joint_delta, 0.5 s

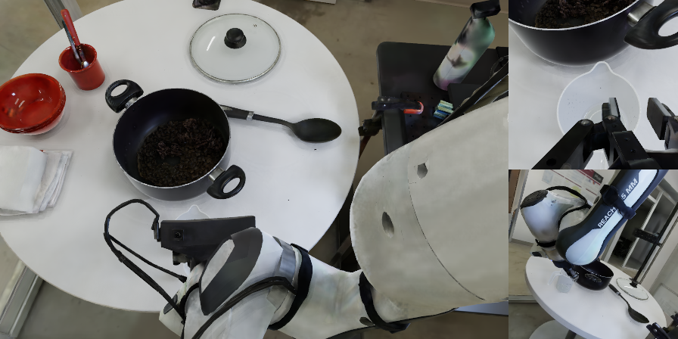R joints 57 50 -25 -110 -33 135 -31, 527 170 90, 21 -67 -71, -98 -17 -13, 34. Camera 431 378 775, 3 -45 -89, -100 -7 0

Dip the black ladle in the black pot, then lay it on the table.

R399267508279466637275512
